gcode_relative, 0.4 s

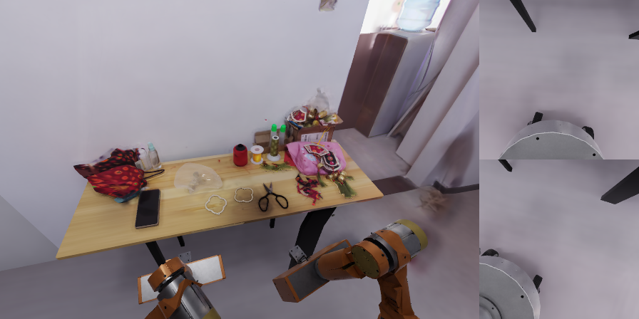R 526 -124 144, 31 17 -94, 49 -87 0, 84. L 509 127 142, 33 9 -94, 29 -96 1, 84. Base. Camera 291 -4 720, 75 3 -66, 2 -100 -2

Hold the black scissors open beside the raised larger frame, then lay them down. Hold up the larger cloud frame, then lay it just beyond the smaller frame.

M100 (base) 20.1 -0.3 0.0
